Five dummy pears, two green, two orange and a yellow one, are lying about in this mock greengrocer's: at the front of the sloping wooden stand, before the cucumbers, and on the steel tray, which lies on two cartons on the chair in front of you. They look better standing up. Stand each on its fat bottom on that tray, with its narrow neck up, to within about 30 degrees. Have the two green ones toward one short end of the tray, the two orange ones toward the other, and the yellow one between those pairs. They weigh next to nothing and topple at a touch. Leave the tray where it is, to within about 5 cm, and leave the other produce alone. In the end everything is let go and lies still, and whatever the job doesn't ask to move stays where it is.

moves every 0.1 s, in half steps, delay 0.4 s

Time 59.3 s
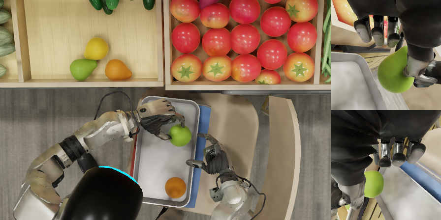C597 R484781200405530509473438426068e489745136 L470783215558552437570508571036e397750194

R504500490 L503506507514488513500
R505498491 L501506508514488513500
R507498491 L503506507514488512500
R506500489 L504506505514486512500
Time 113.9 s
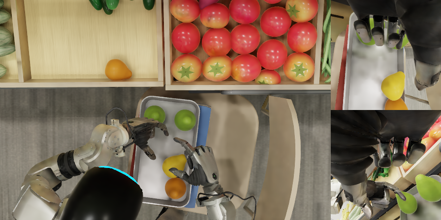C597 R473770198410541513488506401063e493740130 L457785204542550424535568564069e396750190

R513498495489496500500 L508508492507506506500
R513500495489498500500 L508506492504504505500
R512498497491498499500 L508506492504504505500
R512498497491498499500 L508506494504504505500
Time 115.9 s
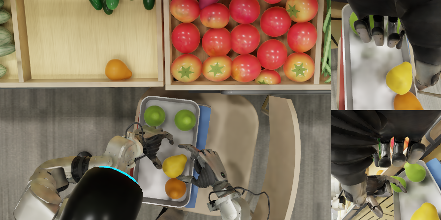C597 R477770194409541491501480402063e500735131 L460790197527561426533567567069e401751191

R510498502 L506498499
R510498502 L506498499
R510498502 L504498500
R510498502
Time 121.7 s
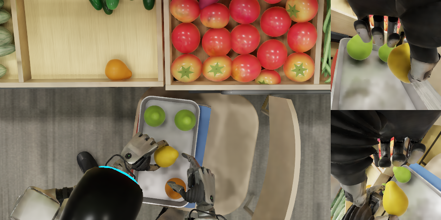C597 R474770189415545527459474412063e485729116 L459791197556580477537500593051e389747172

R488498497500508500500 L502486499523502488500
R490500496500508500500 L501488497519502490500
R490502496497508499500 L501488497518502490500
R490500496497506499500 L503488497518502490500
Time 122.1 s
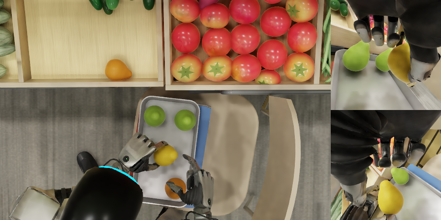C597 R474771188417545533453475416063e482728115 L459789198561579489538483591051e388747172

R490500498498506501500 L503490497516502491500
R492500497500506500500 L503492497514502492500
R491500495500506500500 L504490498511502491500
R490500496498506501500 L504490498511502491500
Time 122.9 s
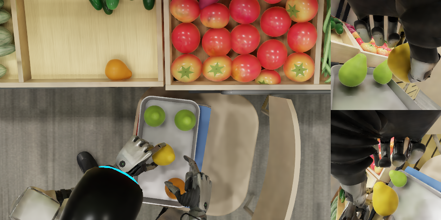C597 R473771188421547540445476420063e478727113 L458787198567574504536462585051e388747172

R493498499500506500500 L504490498511502491500
R495500498500508500500 L504490498513502490500
R497500497500506500500 L504490498514502492500
L504492498512502493500
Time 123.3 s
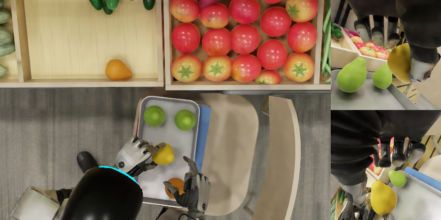C597 R472771187423547542443476422063e476727113 L458786199569572510535455582051e389747172

L504494498507502495500
L505496496
L505496496
L505496496
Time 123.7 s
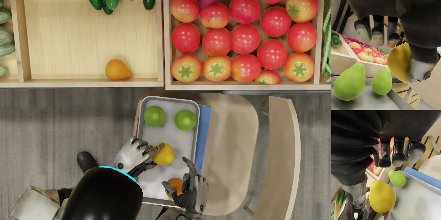C597 R472771187424547544440476423063e475726113 L458785199572568515533448578051e390747172

L503496497
L504496498
hold
hold
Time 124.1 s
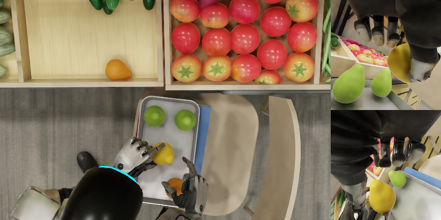C597 R472771187424547545440476424063e474726113 L458785199572567516533446577051e390747172

hold
R497508508497510499496
R494512516494516501500
R493516518492518501500
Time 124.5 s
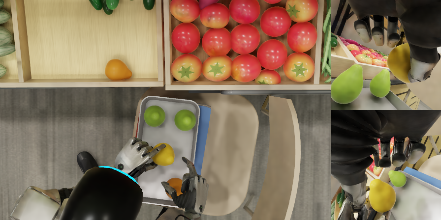C597 R472771187424547545440476424063e474726113 L459784199573567516533446577051e390747172

R494516516494516501500
R493514514494514501500
R490514513496510500500
R491512510496508500500
R493510509498506501500
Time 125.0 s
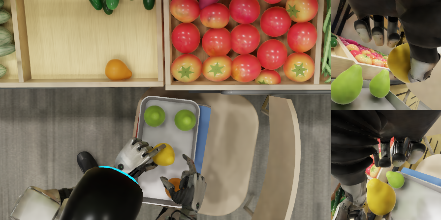C597 R471773190429548551433474431063e470728114 L459784199573567516533446577051e390747172

R492510506496504502495
R490510507498502501495
R490510507498502501493
R492510506500500500493
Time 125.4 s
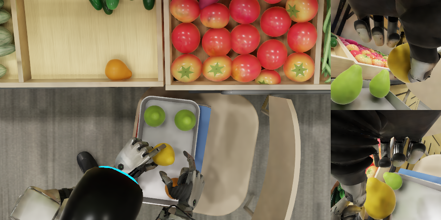C597 R470774192433550555428472437063e466730116 L459784199573567516533446577051e390747172

R492508506
R492508506
R492506506
R491506504500500500500
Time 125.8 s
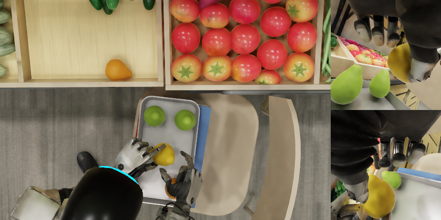C597 R470776193434550556426471439054e465731117 L459784199573567516533446577051e390747172

R491504504
R492504506
R492504506
R492504506499500503500
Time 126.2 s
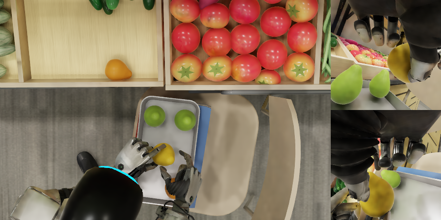C597 R469777193434551556426471439052e465732118 L459784199573567516533446577051e390747172

R491504504
R493504503
R493504503
R493504503
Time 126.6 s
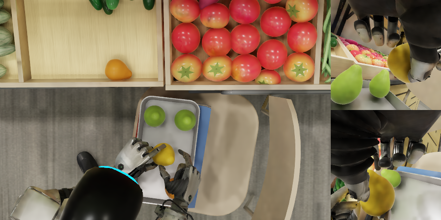C597 R468778194435551556426471440052e464732118 L459784199573567516533446577051e390747172

R491504504
R492504506
R492504506
R493502505500498500495
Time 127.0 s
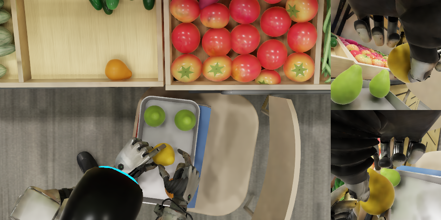C597 R468778194435551556426470440052e464733119 L459784199573567516533446577051e390747172

R493502503500498500495
R494500502500498500493
R494498502503498501493
R497500503503500501493
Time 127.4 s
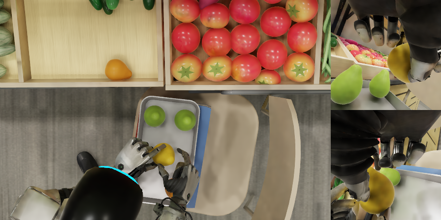C597 R467779194435551556425470440051e464733119 L459784199573567516533446577051e390747172

R497500503503500501493
R501500502500500500493
R500500500500500500493
R502500499500500500493
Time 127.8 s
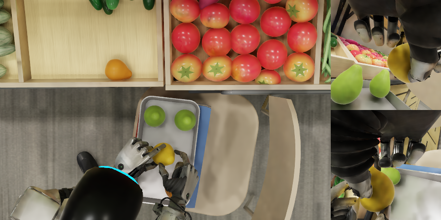C597 R467779195434551556426470440041e464733119 L459784199573567516533446577051e390747172

R500500500500502500495
R500500500500500500495
R502500499500500500507
hold
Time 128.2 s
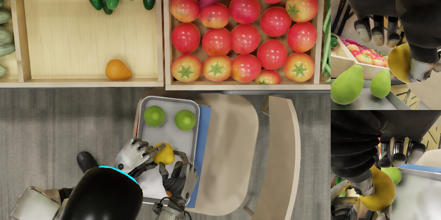C597 R466779195434551556426471439036e464734119 L459784199573567516533446577051e390747172

hold
hold
L499500498499502498524
L499500498499500498524
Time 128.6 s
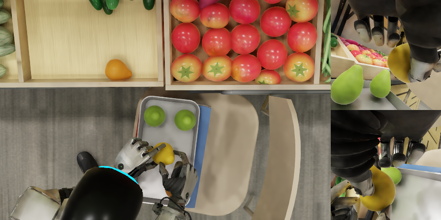C597 R466779195434551556426471439036e464734119 L459784199573567516533446577051e390747172

L498504501499500503511
L497506503
L496506502
hold
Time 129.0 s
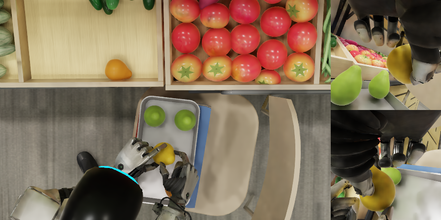C597 R467779195435551556426471440036e464734119 L459784199574566515533445577062e390747172

hold
L491492499
R498500501499498498500 L481484497
L478478499
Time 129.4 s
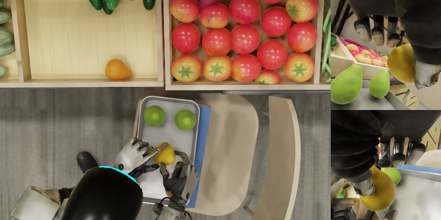C597 R467779195435551556426471440036e464734119 L459784199573566515533446577068e390747172

R498500501501496497500 L480476500
R500502500500494496500 L481480506499500503500
R500502500502492495500 L481484510496502506500
R500504500501490493500 L483488520493502514500
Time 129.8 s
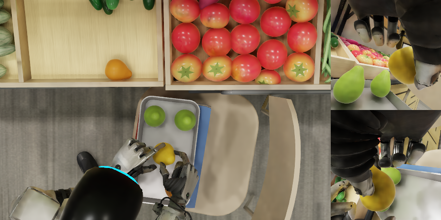C597 R467779195434551556426470440036e464734119 L456783198573567515534447578068e387746172

R501504497501488493500 L486492528488502518500
R501504497499490494500 L487494530489500520500
R502504499499490494500 L485496532489498520500
R500504500499490494500 L485498532487498521500
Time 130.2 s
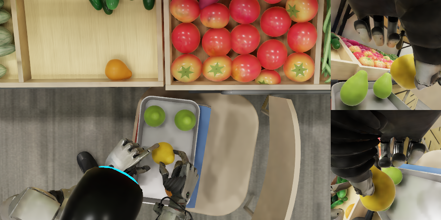C597 R466779195433551554427472437036e465734119 L453780198571569513535448578068e383744172

R502504499501490493500 L484498535489498520500
R502504499501490493500 L487498536489498520500
R502504499501490493500 L488498538492496521500
R502506499499488492500 L486498539492496521500
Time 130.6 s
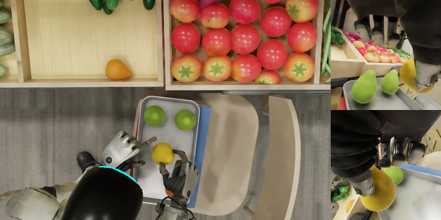C597 R466779195431553550431475432036e467734119 L450780203562579506543461581068e379741174

R501506497499490492500 L486498539493496520500
R502504499501490491500 L487498540495494519500
R501504497501490493500 L488498542495492519500
R502504499501490493500 L486498543495492519500
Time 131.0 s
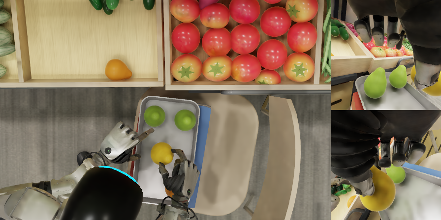C597 R466780195430555546435478427036e469735119 L448780207551586499547474584068e378741177

R502506499499490492500 L486496543494494518500
R502506499499490492500 L485496541496492517500
R502506499501490491500 L486496543496492517500
R502506499501490491500 L486498543497490519500
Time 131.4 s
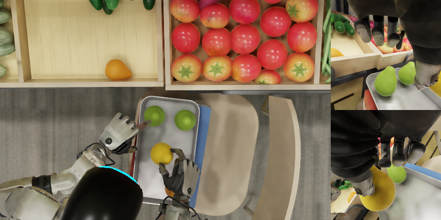C597 R466780195429557542439481423036e472735119 L446781212540592494547485587068e378741180

R502504499501490491500 L486496545497490519500
R502504499501490491500 L486496545496490517500
R502506499499490492500 L486496545496488517500
R502506499499490492500 L486496545496488517500
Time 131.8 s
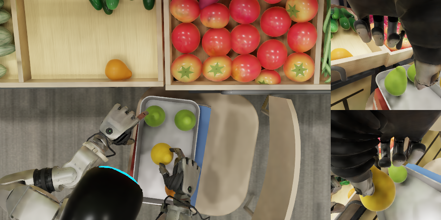C597 R466781195430560537443484419036e474736120 L444781218530595490546495589068e380742184

R502506499499492492500 L485498546496488517500
R502506499501492491500 L483498546496486517500
R500506500500492489500 L483498546498484516500
R500506500500490489500 L482498549498484516500
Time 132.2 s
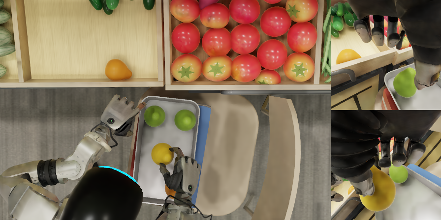C597 R466781195430564533447486416036e475736120 L443781223520597485542505591068e382744189

R503506501500490489500 L483498546498484516500
R502506499498492490500 L484496548497484514500
R502506499498492490500 L484496548497482514500
R502506499498492490500 L484496548497482514500
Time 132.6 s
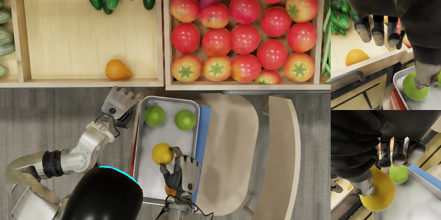C597 R466782195432567530451489413036e477736121 L441782228511598481536513592068e386745194

R503504501501492491500 L484496548497480512500
R503506501500492489500 L484496548497480512500
R503506501498492490500 L484494550496478510500
R500508500497492488500 L483494551497478512500
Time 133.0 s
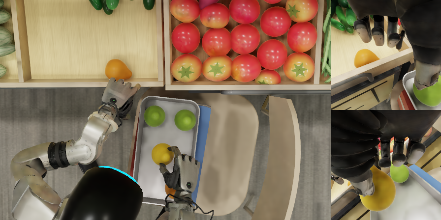C597 R465783195434571526456491411035e478737121 L439783233504597477528521594068e389745199

R502508499498494490500 L484494548496478510500
R503506501500494489500 L484494548496478510500
R503506501499494487500 L484492550495476509500
R503508501497492488500 L484492548495474509500
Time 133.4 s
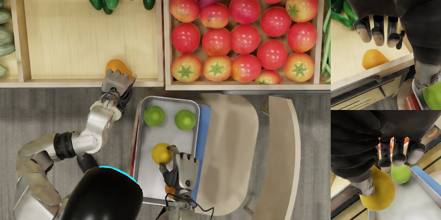C597 R465784195436574522460493409035e479737122 L437783239498596472518528594068e393745203

R504508500497492488500 L483492546494472507500
R503506501497494488500 L485492546494472507500
R502508499497494488500 L485492546493474505500
R503504501499498492500 L489492535496480502500
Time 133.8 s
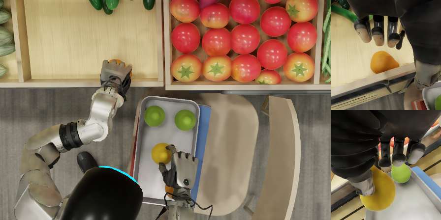C597 R465784195440578519464494407035e479738122 L435784244495594467505534594068e397744208

R503502503501498491500 L490492533496480502500
R505504502499498492500 L493488535496480502500
R503504503499496492500 L490488539496478502500
R503504503499496492500 L489490535496478502500
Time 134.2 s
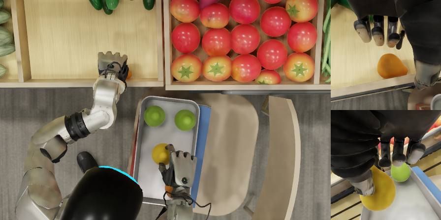C597 R464786195443581515467494406035e480738123 L433784249494592461491539592068e401743212

R504504500499498494500 L493490529497482499500
R504504500499498494500 L495488528499482498500
R505504502499498494500 L495486528499482498500
R505504502499498492500 L495486530499482498500
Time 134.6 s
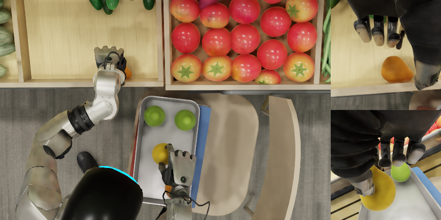C597 R464786195446583513469495405035e480739123 L431785253496590456482542589068e404741214

R504506500497498493500 L495488528499484498500
R504504500498498494500 L498488525499486498500
R504502500 L498486525499488498500
R505502502500498496500 L499486524501488497500
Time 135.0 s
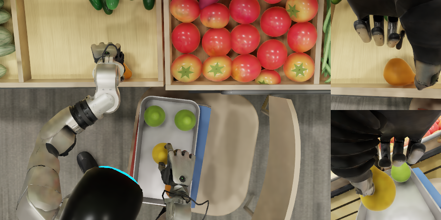C597 R464786195448585512471496404035e480739124 L430785255498588453474545585068e407740216

R505502502 L499486524501488497500
R503502501 L501486523501488497500
R502504499498498496500 L499486522501490497500
L500486520503490497500
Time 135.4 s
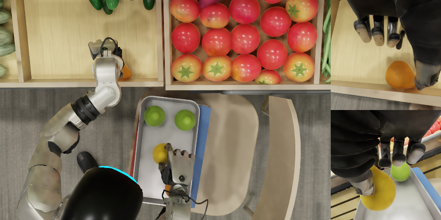C597 R464787195450586510472495404035e480739124 L429785257500587451468547582068e409739217

L500486522502492495500
R500502500499500498500 L503484523503490497500
R500502500498498496500 L502486521503492497500
L502486519503492497500
